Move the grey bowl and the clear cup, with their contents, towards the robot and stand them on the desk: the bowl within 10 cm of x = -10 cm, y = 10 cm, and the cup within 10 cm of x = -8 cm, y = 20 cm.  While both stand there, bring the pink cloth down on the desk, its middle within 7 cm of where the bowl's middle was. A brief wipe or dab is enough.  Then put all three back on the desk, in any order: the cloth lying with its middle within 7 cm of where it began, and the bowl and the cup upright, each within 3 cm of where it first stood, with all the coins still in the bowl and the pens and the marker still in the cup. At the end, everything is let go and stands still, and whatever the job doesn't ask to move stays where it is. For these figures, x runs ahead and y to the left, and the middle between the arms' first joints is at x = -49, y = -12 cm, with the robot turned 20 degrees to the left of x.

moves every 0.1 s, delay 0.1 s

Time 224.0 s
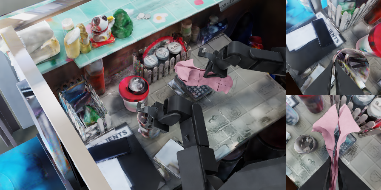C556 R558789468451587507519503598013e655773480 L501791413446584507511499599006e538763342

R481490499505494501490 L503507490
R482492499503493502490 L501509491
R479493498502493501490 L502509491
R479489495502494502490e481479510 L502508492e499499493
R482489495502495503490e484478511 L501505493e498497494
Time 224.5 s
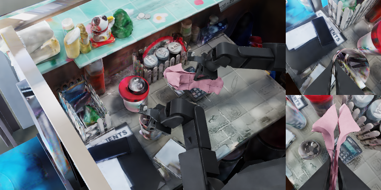C556 R549789465451587501508503600013e647767483 L503794411445583507512499599006e539765341

R488490500505495502490 L500504493
R491492503503497502490 L498501494
R491492502502497502490 L500503494
R490490500502497502490e492484508 L500503494
R489488498502496502490e490482508 L500504494
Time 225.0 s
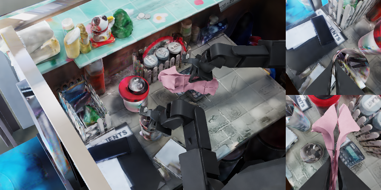C556 R544790463451587499502503600013e642763485 L503795411445583507512499599006e539765340

R490488500504496502490 L500505494
R493490502503498502490 L500505494e498497495
R495491501502498502490 L500503495e497496496
R495489500502498503490 L499501493
R496488501502499503490 L499501493
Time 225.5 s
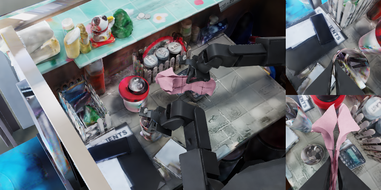C556 R542790462451587498499502600013e640759486 L503796411445583508512499599006e539765340

R496488501502499503490 L499501493
R496488501502499503490 L499501494
R498490501502499502490 L499501497
R500495500
R501498499
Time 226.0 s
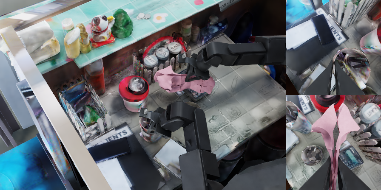C556 R541787463450586498498501600013e639758487 L503796410445583507512500599006e538764339

R500498500
hold
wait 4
L500500499500500500520
L500500499500500500520
L500500500500500500517
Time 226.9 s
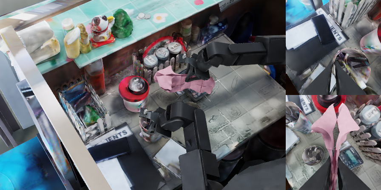C556 R541787462449586499498500600013e639758487 L503796410444583507512500599015e538764339

L501499502
L502500502
L502500502
L501500502
R508500503500503500490 L501491503500501501500
R515500507500506500490 L500483503501501503500
R528501511500509500490 L499471510501502507500
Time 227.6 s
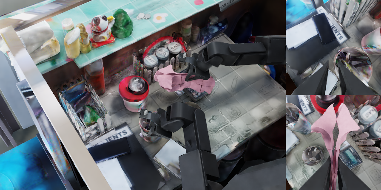C556 R541786463449586501500500600013e640758487 L504796409445583506512501599025e537763339

R537506516499512499490 L497464512502502509500
R538504516499511500490e532501512 L498465515501503509500
R536500516499511501490e530496512 L504477523501504508500
R537500514500511500490 L505483531500505509500
R537501512500511499490 L510491537501504507500
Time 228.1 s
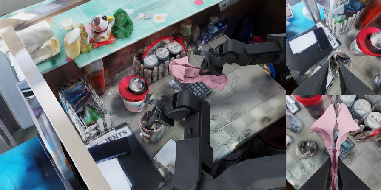C556 R557785471449586511521500598013e652759491 L503782416434575510515500599025e531752346

R525505504499506499490 L512500529500504503500
R524502508499507500490 L507498527501503504500
R529500513499511500490e521490510 L503497529501502506500
R537502517500512499490e527486513 L509500539501503506500
R530503513501507498490 L510509542502503507500e529531531
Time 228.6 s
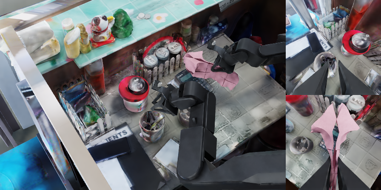C556 R570786475452586519538501592013e661759493 L507780431427567515522501598025e535755357

R518500506500505500490 L505520534502501507500e538543524
R515502503499504500490 L505537525502498503500
R512504503e507490506 L503538518501498503500
R508503505e503486508 L500530514501498502500
R504501504 L499526509500498501500
